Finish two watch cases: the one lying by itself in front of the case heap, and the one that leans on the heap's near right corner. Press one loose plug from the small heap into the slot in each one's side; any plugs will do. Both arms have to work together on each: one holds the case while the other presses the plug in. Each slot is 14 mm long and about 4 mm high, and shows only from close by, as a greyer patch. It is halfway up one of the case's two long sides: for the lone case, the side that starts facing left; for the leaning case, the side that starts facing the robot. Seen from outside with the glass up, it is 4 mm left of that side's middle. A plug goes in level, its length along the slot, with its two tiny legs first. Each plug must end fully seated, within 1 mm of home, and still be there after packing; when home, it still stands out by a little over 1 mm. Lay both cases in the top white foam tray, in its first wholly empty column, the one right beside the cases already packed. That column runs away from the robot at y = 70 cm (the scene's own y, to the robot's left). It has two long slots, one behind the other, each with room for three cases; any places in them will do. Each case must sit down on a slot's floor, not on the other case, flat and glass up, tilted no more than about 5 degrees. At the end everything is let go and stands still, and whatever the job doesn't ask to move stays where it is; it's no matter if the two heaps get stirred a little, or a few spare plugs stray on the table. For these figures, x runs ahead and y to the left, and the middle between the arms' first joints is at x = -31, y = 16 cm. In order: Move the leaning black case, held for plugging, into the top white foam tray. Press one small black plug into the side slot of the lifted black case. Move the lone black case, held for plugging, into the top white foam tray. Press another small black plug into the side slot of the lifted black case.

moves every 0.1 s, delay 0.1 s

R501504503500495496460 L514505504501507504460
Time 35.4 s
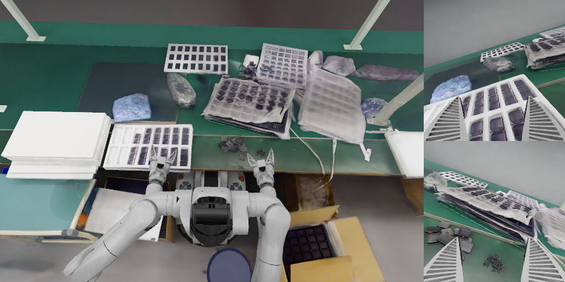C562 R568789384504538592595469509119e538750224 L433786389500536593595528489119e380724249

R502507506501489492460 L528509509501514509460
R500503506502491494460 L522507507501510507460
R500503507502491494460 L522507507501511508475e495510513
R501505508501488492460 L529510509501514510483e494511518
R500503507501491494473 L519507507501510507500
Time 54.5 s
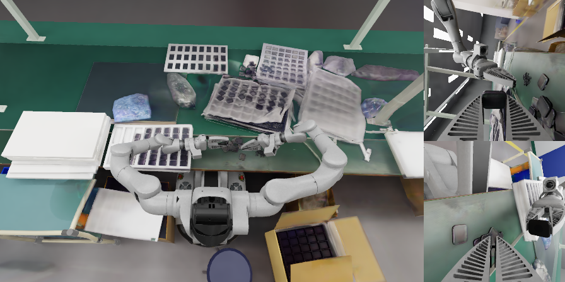C562 R545807398420560506443421524007e622723327 L524793402600502509500598482043e398729359

R484494487501501518500
R485493487501501518500
R486491486501501519500
R487489485500501519500
R489488484500501518500
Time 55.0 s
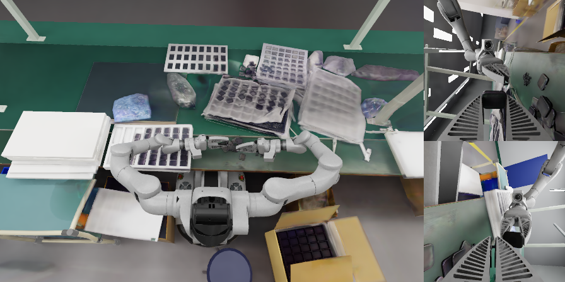C562 R536798394405529509473406519007e621731324 L524793402600502509500598482043e398729359

R489487485501501517500
R486492489501501513500
R486503487498501510500
R490509487497500506500
R492517485495499502500
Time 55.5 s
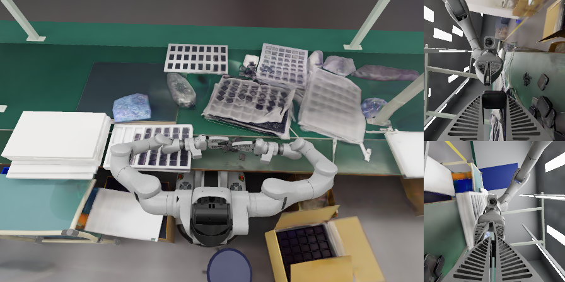C562 R529788393401504512498401513007e619740322 L524793402600502509500598482043e398729359

R491514491496499500500
R491507498
R493505499
R494504498
R495504499500500500500
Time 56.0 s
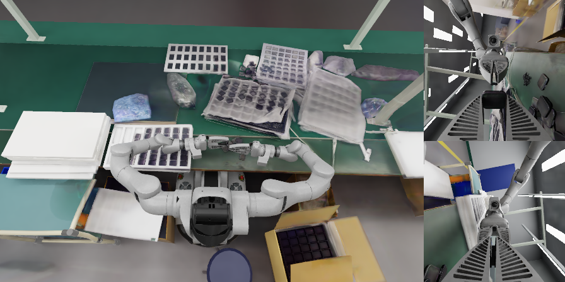C562 R525791392401503511499401516007e618745321 L524793402600502509500598482043e398729359

R496504499e497509497
R496504498e497510497
R496512492496499500500
R497509493
R499507496
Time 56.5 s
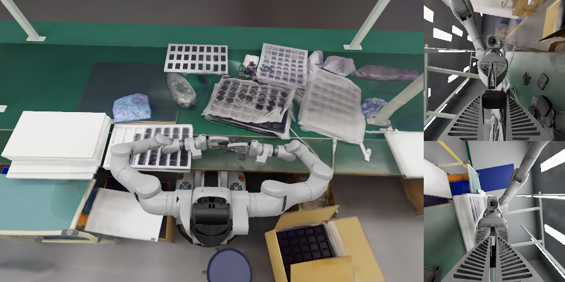C562 R523791393401501511501401515007e617747321 L524794402600502509499598483043e398729359

R500507496
R500506496
R501506496
R501506496
R501505497
R501504498
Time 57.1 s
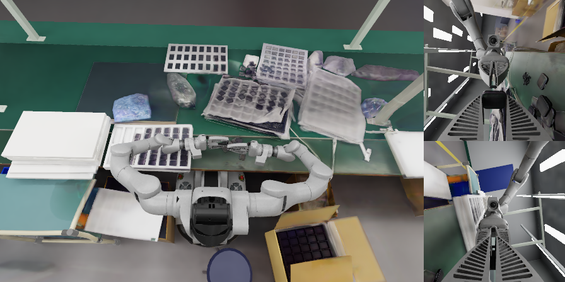C562 R523792392401501511501401517007e616748321 L524793402600502509499598483043e398729359

hold
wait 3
R499500501
R499500502501501501500
R498500502
R498499502500501502500
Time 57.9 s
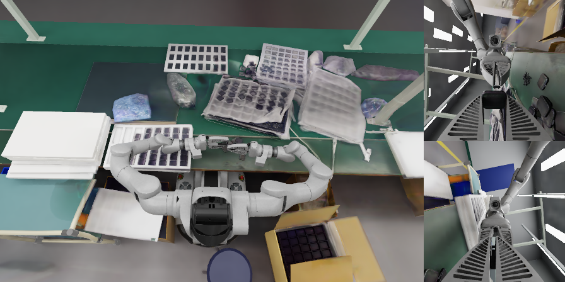C562 R523793392401502511500401517007e616748321 L524793402600502509500598482043e398729359

R498498502
hold
hold
hold
hold
hold
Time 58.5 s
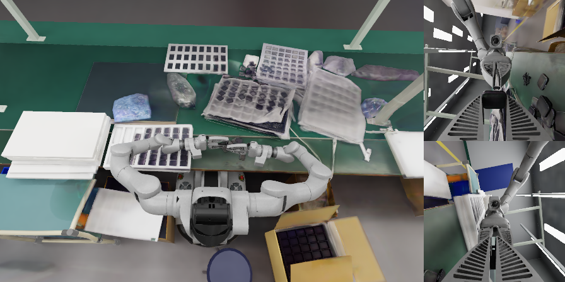C562 R522793392401500512502401517007e616748321 L524793402600502509500598482043e398729359

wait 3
R500501500
R501501501
R501501501
R500502501
R500502501
R500501501
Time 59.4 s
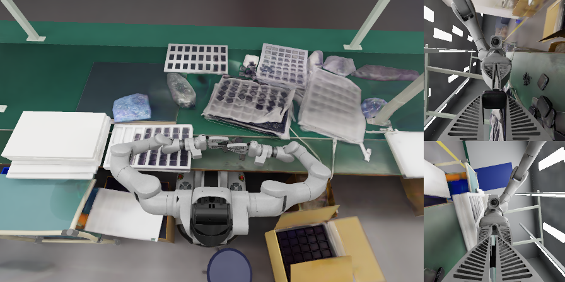C562 R523793394401500513503401516007e615749322 L524793402600502509500598482043e398729359

R500501501
R500501501e496506501
R500501501e496507501
R500502500
R500503499 L500501498
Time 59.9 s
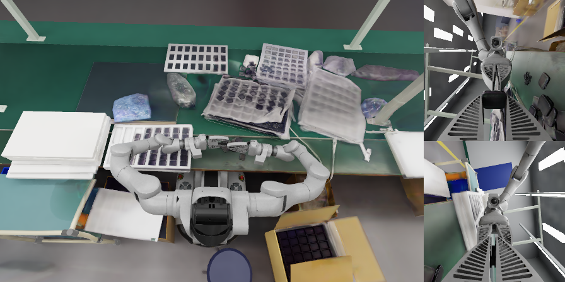C562 R523792395401499513503401516007e614751322 L524793402600502509500598483043e398729359

hold
hold
hold
R500501499500499499514
R500501499500499499510
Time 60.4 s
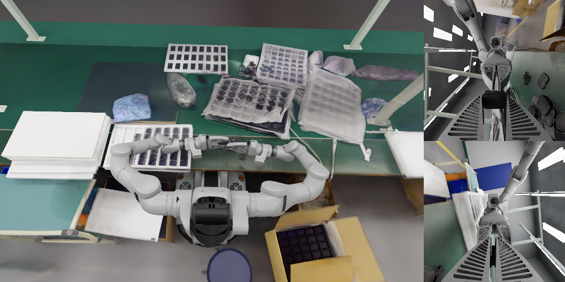C562 R523793395401500512503401517008e614751322 L524793402600502509500598482043e398729359

R500500499500500499506
hold
R500498497
R500498495
R502499492e502502491
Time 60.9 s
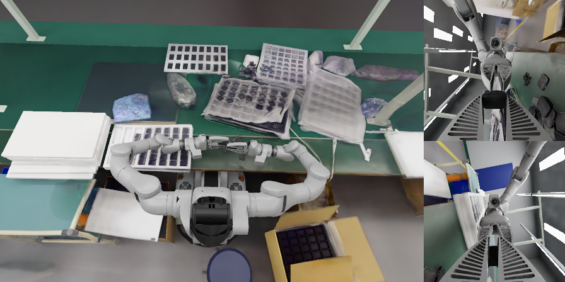C562 R522793394401500512502401517016e615751322 L524793402600502509500598482043e398729359

R503500492e502503491
R503506487
R504504490
R504501493
R504500494
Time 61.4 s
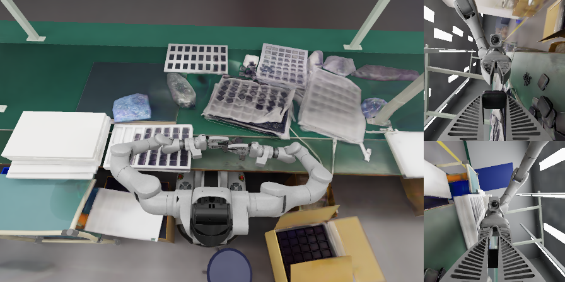C562 R524792391401500512502401516016e616751318 L524793402600502509500598482043e398729359

R504501494
R505500495
R503500496
R501500496
R500501496
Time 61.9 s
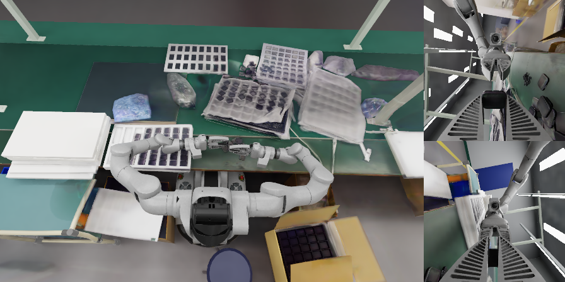C562 R526792390401501512502401516016e616750317 L524793402600502509500598482043e398729359

R500501497e498504499
R500501498
R499505495
R500502498
hold
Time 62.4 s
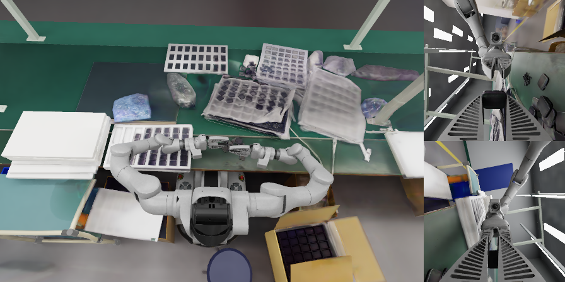C562 R526792389401501512501401517016e616751317 L524793402600502509500598482043e398729358

hold
R508504503498501498500 L491501501498499504500
R516510506496503495500 L481501502496498508500
R517515513493505491500 L477496505494496510500
R514517517490505488500 L478495506494495512500
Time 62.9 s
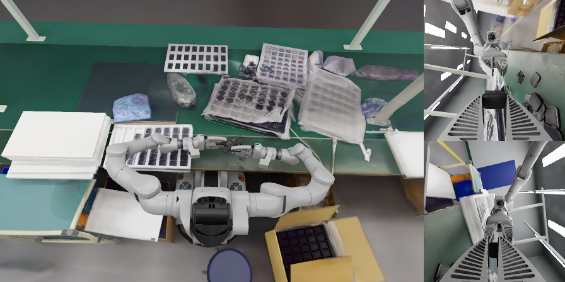C562 R529796390401506515497402522016e617750316 L520795402599511510492597478043e394725356

R514516519489505487500 L480494507494495513500
R514515520488505487500 L481493509494494513500
R516513519488505486500 L482493509494494513500
R517510519488504486500 L482493508494494513500
R518508519489505486500 L483493508494495514500
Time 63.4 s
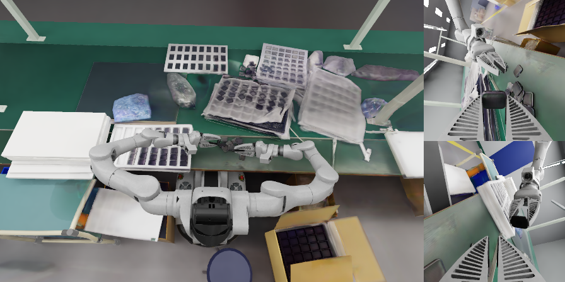C562 R536807396407532517479414546016e619744317 L510796404592537516470589465043e384712347

R519506521489505486500 L483493508494495514500
R519505519489506486500 L483493507494494513500e492484486
R519503519489506486500 L483494506494494513500
R519503516489507487500 L484494505493494513500
R518502516489508487500 L484493506494494513500
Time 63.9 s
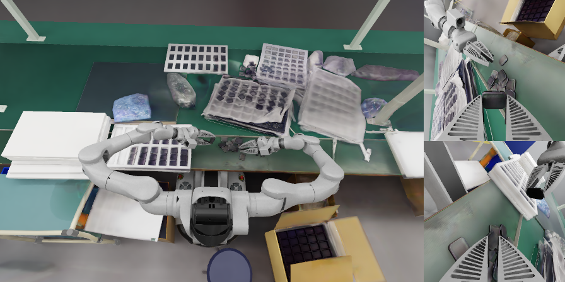C562 R545813401419557514465435568016e622736317 L501795407577561518453574452043e380703341

R518502514489509487500 L484493506494493514500
R517500513489510487500 L484493505494493514500
R517500511489510487500 L485492504495494513500
R516500510489511488500 L485493503495494513500
R516498510490512488500 L484493503495493513500
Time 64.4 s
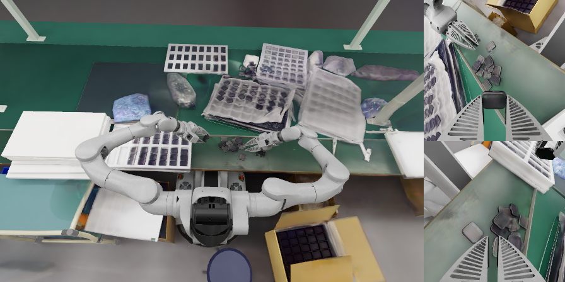C562 R553817404437577509465461585016e623731317 L491794409557580518443554438043e381695341

R516497511491512488500 L484493503495492514500
R515496510492513488500 L485494502495492514500
R514496509492513488500 L485494501495493514500
R514496508493514488500 L485494501496493513500
R514496509493514487500 L484494502497492513500e519485516
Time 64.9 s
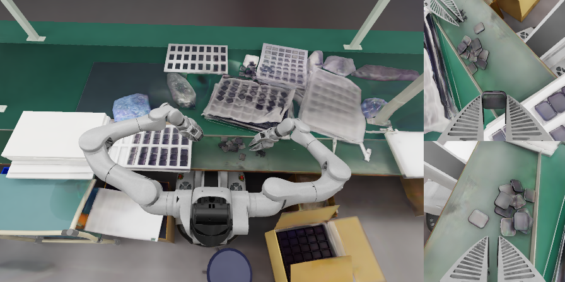C562 R562819405456590505480484597016e623729320 L481793410532593516441533426043e388686348

R515496507494514487500 L484494502497491514500
R514495508495514487500 L484495500496491514500
R515495506496514487500 L484495501497491514500
R514495506497514487500 L484495501497491514500
R514498504498513487500 L485496499498491513500e536472512
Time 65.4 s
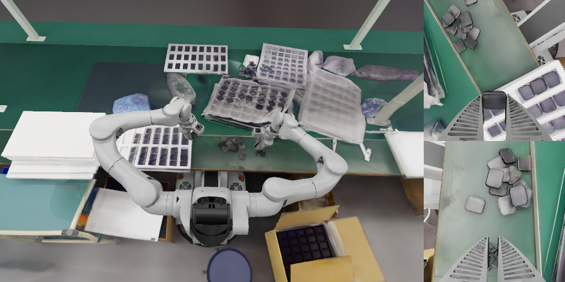C562 R570820405479598502503499600016e621728327 L471791410505599514448515416043e399678355

R512499503498512489500 L488496500499492511500e535472508
R508498503499509492500 L492492505501495508500
R505500504500506494500 L494495503500496506500
R504502504500504496500 L494498499499496505500e522484502
R503501504500503497500e497491509 L495498499499497505500e523482500
